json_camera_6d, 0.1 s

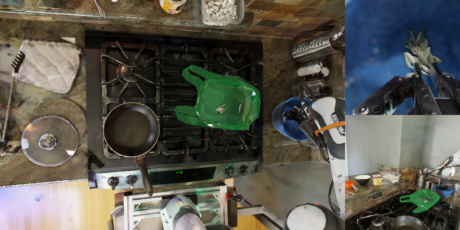R 552 6 863, -21 -1 98, -74 -65 -17, 20. Camera 770, 21 1 -98
{"arm": {"position": [0.552, 0.006, 0.863], "rotation": [-0.638, 0.759, -0.130, -0.740, -0.651, -0.168], "gripper": 0.020}}

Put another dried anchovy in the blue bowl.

{"arm": {"position": [0.553, 0.005, 0.862], "rotation": [-0.636, 0.761, -0.130, -0.742, -0.649, -0.166], "gripper": 0.020}}
